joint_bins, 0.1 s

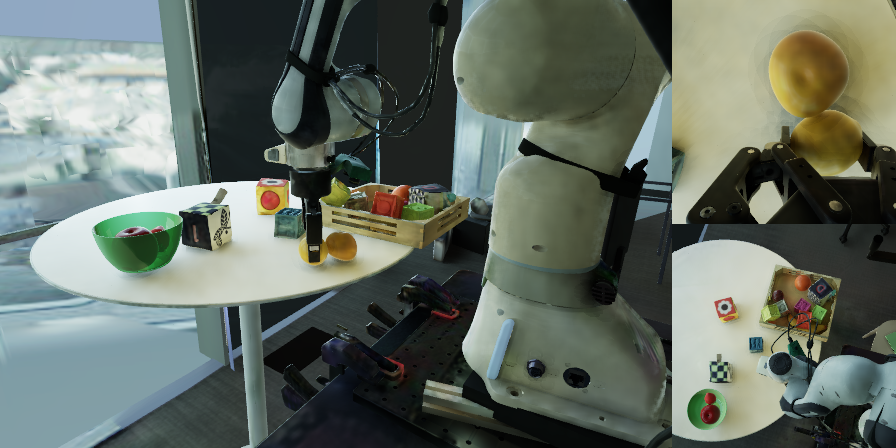R joints -22 13 8 -152 -8 164 -50, 409 -91 24, -1 0 -100, -70 71 0, 56. Camera -82 476 325, 58 -75 -31, -79 -61 0

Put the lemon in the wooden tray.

126 116 129 128 135 116 124 46
